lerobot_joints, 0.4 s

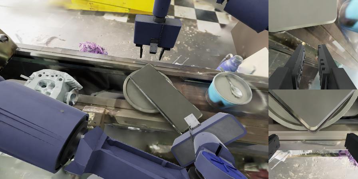R joints 42 92 7 -36 88 99 -130, 713 -137 105, -8 1 -100, 20 98 -1, 73. L joints -48 120 7 -86 -65 64 -151, 403 -251 92, 32 -47 -82, 33 -76 56, 14. Base. Head -6 60. Camera 330 -9 491, 50 -10 -86, -9 -99 7
{"right_j1.pos": 41.8, "right_j2.pos": 91.9, "right_j3.pos": 7.1, "right_j4.pos": -36.4, "right_j5.pos": 88.5, "right_j6.pos": 98.8, "right_j7.pos": -130.1, "right_grip.pos": 89, "left_j1.pos": -48.1, "left_j2.pos": 120.1, "left_j3.pos": 7.0, "left_j4.pos": -86.2, "left_j5.pos": -64.8, "left_j6.pos": 64.0, "left_j7.pos": -151.4, "left_grip.pos": 17, "forward.pos": 0.0, "left.pos": 0.0, "turn_left.pos": 0.0, "pan.pos": -6.0, "tilt.pos": 60.0}

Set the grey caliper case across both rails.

{"right_j1.pos": 40.5, "right_j2.pos": 92.0, "right_j3.pos": 6.7, "right_j4.pos": -36.1, "right_j5.pos": 88.1, "right_j6.pos": 97.7, "right_j7.pos": -130.1, "right_grip.pos": 88, "left_j1.pos": -47.3, "left_j2.pos": 119.8, "left_j3.pos": 7.8, "left_j4.pos": -86.2, "left_j5.pos": -64.6, "left_j6.pos": 62.8, "left_j7.pos": -150.7, "left_grip.pos": 16, "forward.pos": 0.0, "left.pos": 0.0, "turn_left.pos": 0.0, "pan.pos": -6.1, "tilt.pos": 60.0}
